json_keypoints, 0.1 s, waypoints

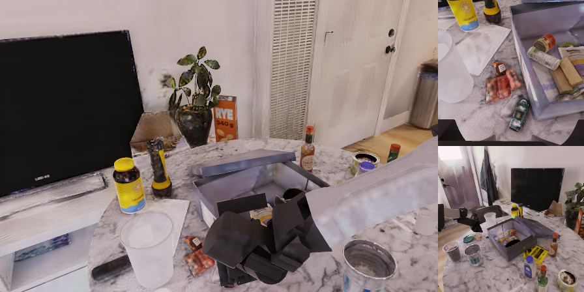R 480 298 92, 75 -30 -59, -41 -91 -5, 47. Camera 181 599 586, 66 -60 -45, -69 -72 -4
{"arm": {"points": [389.8, 335.0, 162.7, 493.6, 329.1, 94.0, 465.8, 267.8, 90.3]}}

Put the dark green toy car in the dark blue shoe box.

{"arm": {"points": [388.7, 335.3, 157.3, 492.3, 327.5, 88.1, 463.3, 265.6, 85.5]}}
